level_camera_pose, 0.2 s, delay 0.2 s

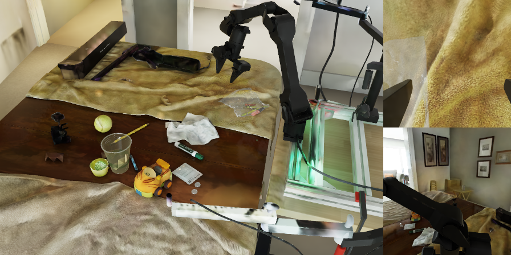R 137 794 1348, -27 95 -18, -54 1 84, 85. Camera 900, 0 62 79, 100 0 0
R534699587473595482446501584085

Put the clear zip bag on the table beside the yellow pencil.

R545696585471592475440503580086
